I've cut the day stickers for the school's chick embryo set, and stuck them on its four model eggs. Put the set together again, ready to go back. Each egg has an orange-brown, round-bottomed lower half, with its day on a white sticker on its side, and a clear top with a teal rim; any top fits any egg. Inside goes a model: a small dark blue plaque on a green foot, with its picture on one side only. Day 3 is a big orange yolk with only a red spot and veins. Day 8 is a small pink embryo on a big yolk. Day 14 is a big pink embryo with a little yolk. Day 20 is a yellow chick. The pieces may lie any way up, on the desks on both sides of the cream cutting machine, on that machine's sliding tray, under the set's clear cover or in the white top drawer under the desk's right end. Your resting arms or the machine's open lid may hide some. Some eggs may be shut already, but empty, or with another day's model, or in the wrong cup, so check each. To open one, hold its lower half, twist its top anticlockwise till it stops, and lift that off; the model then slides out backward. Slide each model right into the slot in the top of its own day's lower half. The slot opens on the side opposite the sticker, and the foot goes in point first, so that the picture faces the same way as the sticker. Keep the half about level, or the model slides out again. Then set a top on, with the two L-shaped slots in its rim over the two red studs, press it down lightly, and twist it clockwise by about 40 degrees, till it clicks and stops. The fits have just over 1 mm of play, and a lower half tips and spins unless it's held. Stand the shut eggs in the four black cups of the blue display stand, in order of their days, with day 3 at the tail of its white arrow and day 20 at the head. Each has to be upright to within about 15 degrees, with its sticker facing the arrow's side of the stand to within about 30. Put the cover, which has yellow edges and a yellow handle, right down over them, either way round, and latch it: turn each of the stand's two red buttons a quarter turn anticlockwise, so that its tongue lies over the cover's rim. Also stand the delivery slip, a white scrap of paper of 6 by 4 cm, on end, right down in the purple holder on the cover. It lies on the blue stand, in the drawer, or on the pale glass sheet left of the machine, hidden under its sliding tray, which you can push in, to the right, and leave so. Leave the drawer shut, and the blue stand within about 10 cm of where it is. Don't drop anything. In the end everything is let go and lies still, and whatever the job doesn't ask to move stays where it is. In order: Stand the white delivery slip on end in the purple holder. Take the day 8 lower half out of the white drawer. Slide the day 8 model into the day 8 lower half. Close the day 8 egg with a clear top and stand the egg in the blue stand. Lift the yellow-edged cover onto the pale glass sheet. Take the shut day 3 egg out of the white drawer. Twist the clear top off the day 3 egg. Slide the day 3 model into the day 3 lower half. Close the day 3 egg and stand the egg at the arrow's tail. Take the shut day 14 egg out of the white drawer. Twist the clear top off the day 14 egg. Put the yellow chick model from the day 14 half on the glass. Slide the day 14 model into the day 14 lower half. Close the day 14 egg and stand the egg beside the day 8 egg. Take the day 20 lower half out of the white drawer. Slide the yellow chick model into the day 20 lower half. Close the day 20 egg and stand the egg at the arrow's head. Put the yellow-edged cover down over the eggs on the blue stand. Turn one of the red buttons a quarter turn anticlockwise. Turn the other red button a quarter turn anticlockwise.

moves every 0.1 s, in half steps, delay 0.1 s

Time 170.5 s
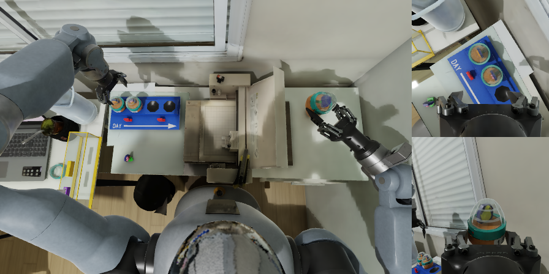C576 R567663314434502575574519564064e613675168 L409699336496600500553503585080e403574262

R464442502504490504490 L514478505
R456428501508488502490 L519472509
R472450500506492502490 L512480507
R470452500504494502490 L512482505500502502500
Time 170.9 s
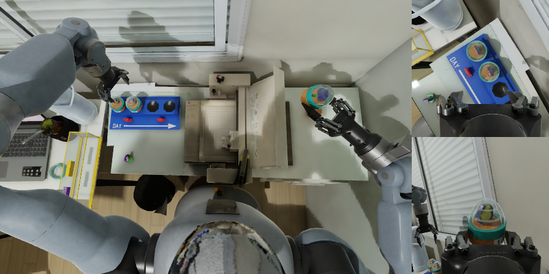C576 R560652314429499571569520569064e616674173 L412696337496600499554503584080e405572261

R462446500504492502490 L516480505
R448434497506490502490 L522474507
R466454500504494502490e525478522 L512482505500502500500
R462456498504492500490e525472522 L512482505
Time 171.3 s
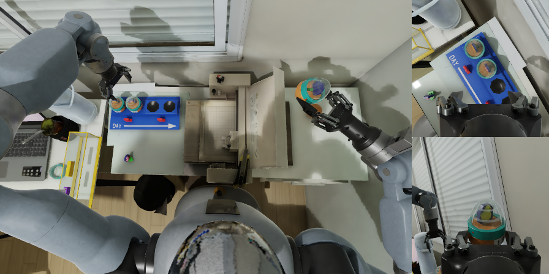C576 R553643315426496567565520573064e620673179 L415692338495600498555504583080e407571261

R454454497502492500490 L516482503
R444444495504492500490 L522478503500502500500
R460458496504494500490 L514484503
R456464495504494500490 L512484503500502500500
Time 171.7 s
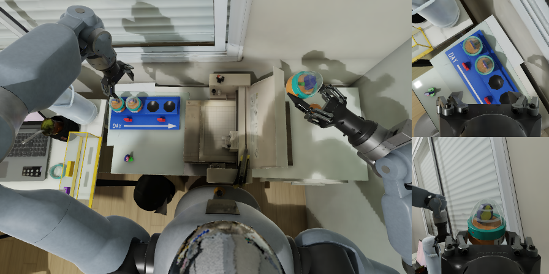C576 R545634314423495563562519576064e626668184 L418689338495600498556505583080e409570261

R448462497502494502490e526464532 L516482501
R434454490504490500490e530454540 L522480503500504500500
R454470491502494500490 L514486503
R452476493502496500490 L512486501
